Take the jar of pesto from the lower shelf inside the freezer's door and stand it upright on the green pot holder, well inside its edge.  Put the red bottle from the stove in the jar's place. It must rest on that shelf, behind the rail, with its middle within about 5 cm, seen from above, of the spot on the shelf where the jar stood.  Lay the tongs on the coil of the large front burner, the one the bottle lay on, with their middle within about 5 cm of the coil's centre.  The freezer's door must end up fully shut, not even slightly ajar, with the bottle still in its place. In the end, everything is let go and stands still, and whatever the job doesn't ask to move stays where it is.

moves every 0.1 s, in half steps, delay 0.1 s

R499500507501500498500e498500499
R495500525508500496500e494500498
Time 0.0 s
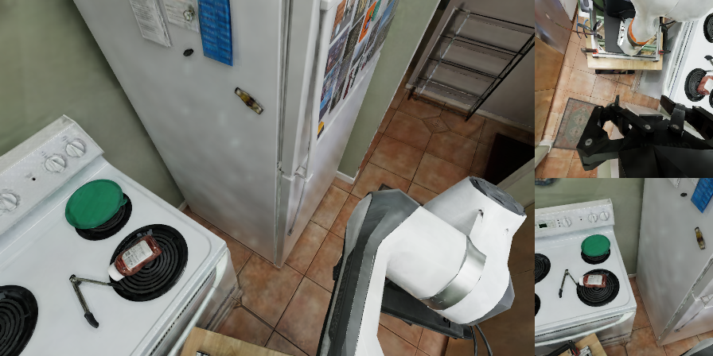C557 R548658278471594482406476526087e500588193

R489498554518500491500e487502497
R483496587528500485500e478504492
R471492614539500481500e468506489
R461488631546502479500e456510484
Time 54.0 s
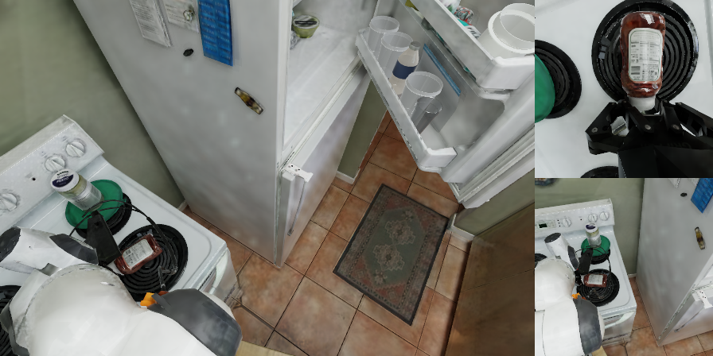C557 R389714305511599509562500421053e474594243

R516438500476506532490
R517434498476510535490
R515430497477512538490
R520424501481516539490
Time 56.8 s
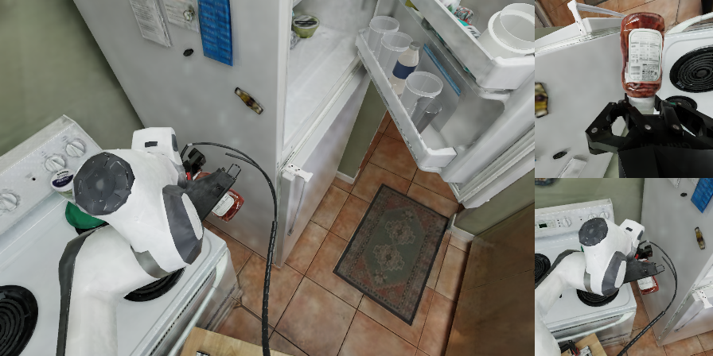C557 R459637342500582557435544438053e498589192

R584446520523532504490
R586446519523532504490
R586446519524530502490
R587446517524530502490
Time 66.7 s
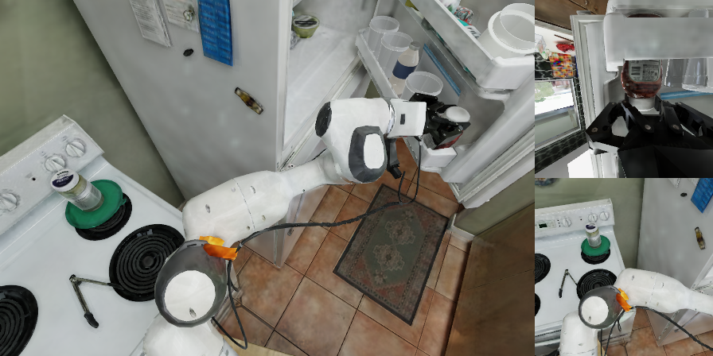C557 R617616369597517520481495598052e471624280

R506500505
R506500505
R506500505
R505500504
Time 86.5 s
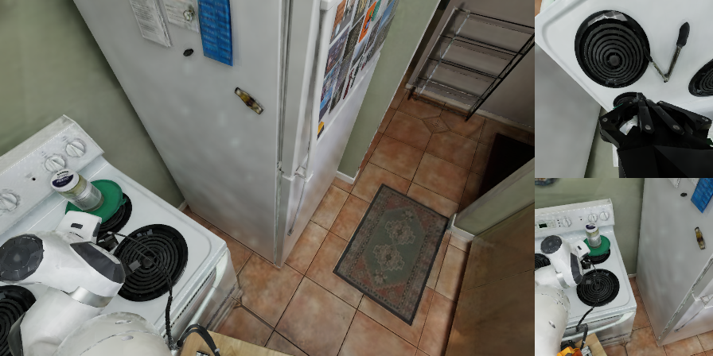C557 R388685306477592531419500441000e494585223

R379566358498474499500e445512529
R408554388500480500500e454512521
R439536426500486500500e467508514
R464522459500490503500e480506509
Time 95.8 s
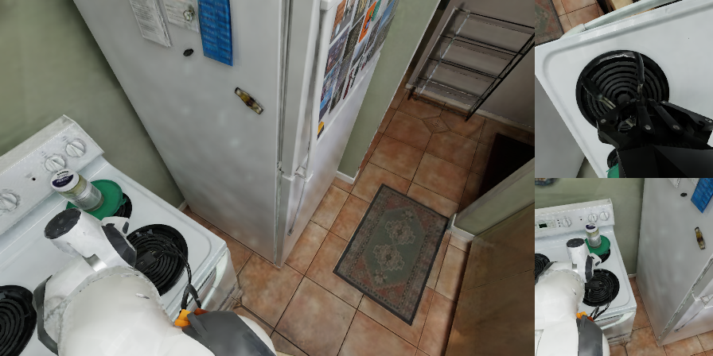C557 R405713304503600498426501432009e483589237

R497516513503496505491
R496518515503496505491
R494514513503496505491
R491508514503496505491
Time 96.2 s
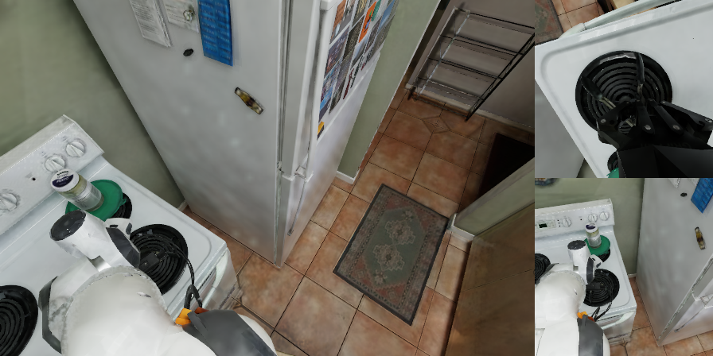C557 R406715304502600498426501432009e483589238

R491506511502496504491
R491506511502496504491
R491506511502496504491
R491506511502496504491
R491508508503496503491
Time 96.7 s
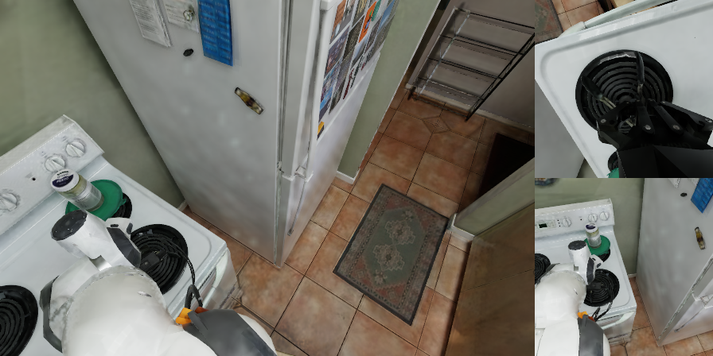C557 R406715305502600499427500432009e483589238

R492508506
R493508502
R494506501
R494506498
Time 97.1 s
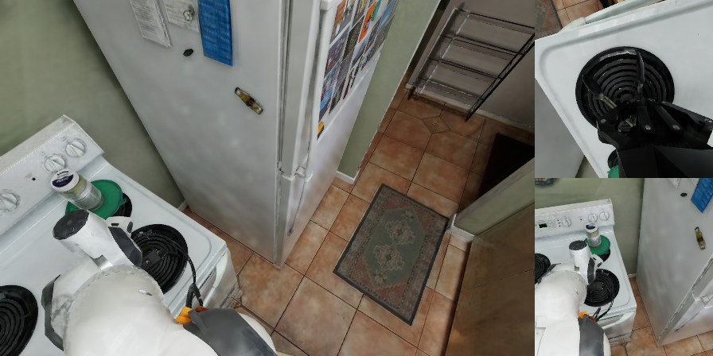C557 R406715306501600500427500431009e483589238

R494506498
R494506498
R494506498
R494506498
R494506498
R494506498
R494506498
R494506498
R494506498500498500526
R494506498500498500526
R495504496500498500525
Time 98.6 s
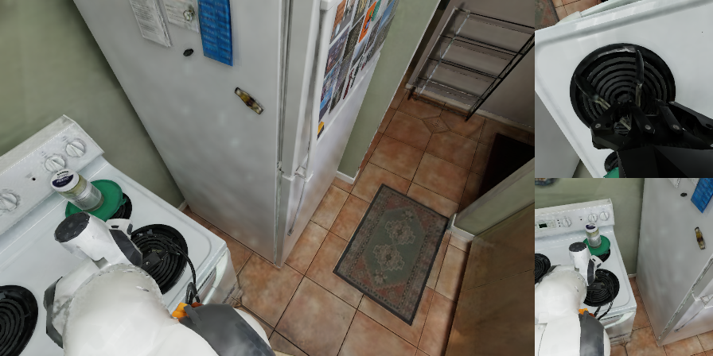C557 R405718305500600499428500430034e482590239

R504484501
R506486499
R506492499
R508496496
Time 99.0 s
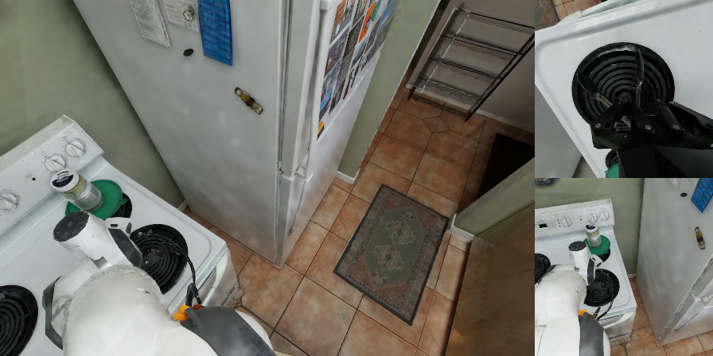C557 R405716306499600500428500430034e482590239

R507500495
R504472495
R503440497
R500402500
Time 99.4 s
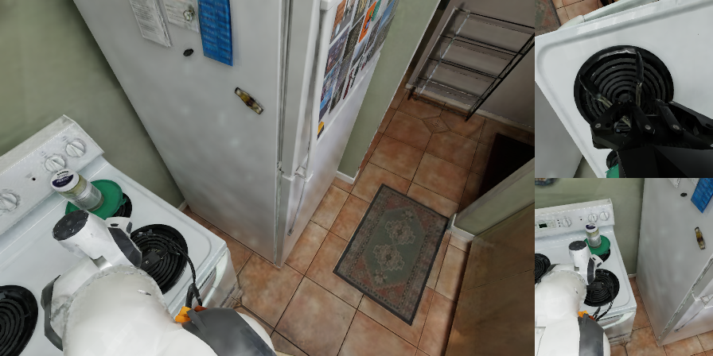C557 R405715305500600499428500431034e483589237

R499376502
R497366500
R497364500
R496408502
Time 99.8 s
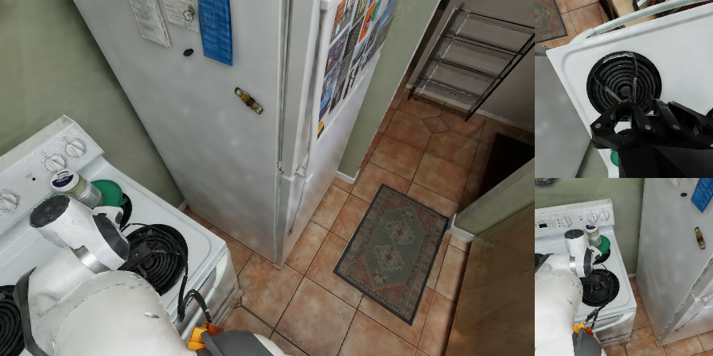C557 R406697305501600500427500432034e488587232

R496452502
R495488503
R495508503
R493510505
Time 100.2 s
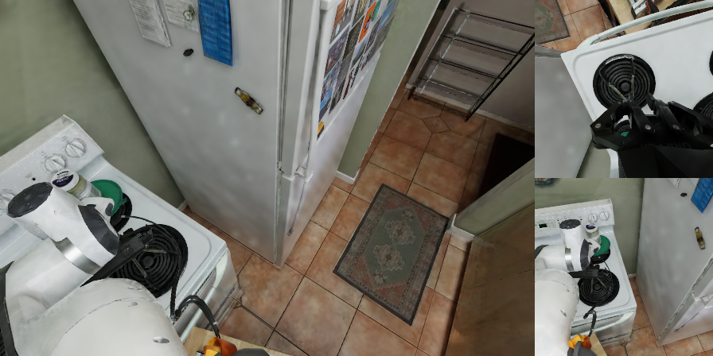C557 R406687305500600500427500432034e492586228

R492510504
R491508505
R492506506
R492502506
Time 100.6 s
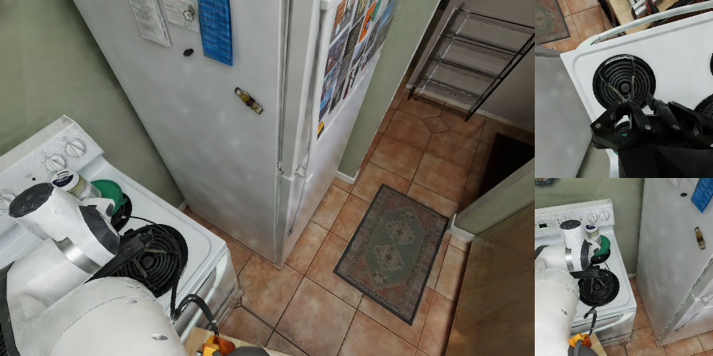C557 R406689305501600499427500431034e491586229

R493500505
R495498503
hold
hold
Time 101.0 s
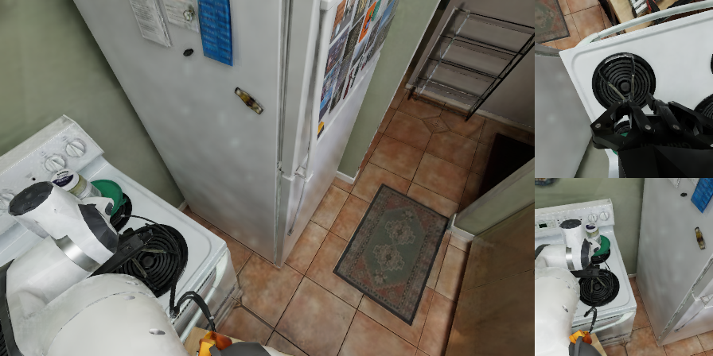C557 R405689306500600499428500431034e491586230

hold
hold
hold
hold
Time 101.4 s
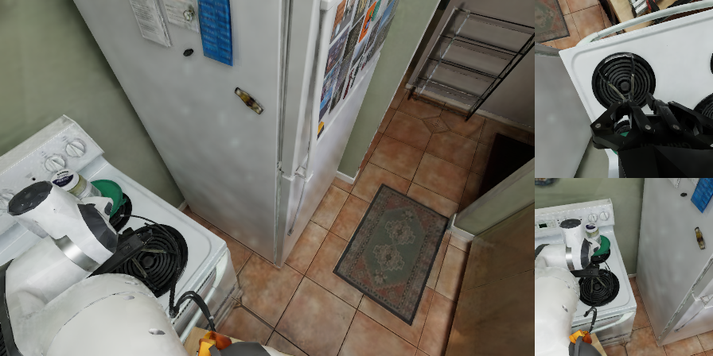C557 R405689306500600499428500431034e491586230

hold
hold
hold
hold
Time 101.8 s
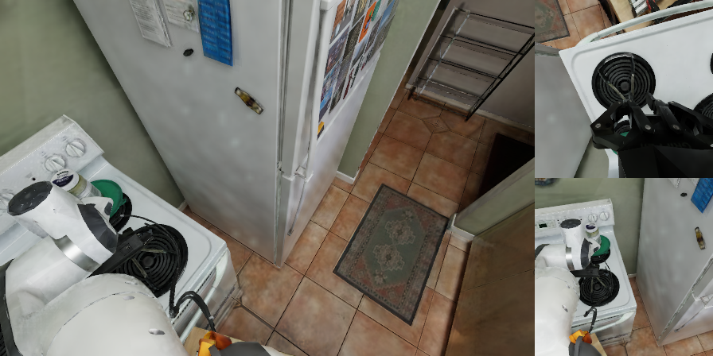C557 R405689306500600499428500431034e491586230

hold
hold
hold
hold
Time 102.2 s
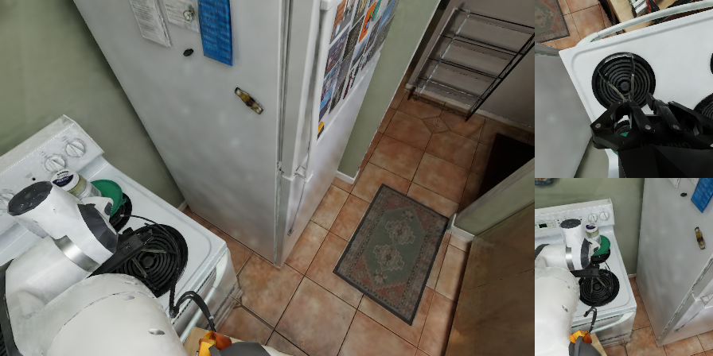C557 R405689306500600499428500431034e491586230

done
